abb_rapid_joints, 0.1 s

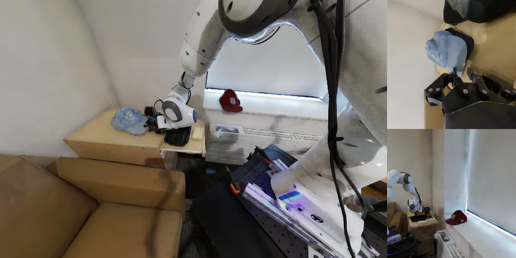R joints 19 53 5 -99 153 145 90, 672 329 34, 68 57 -47, -26 -41 -88, 35. Camera 72 400 480, 63 -45 -63, -54 -84 5
MoveAbsJ [18.7,53.2,4.6,-99.2,153.4,144.6,89.6], vmax, fine, tool0;
g_MoveTo 35.5;

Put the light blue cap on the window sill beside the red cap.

MoveAbsJ [18.9,53.8,4.2,-99.2,154.3,141.7,87.4], vmax, fine, tool0;
g_MoveTo 32.6;
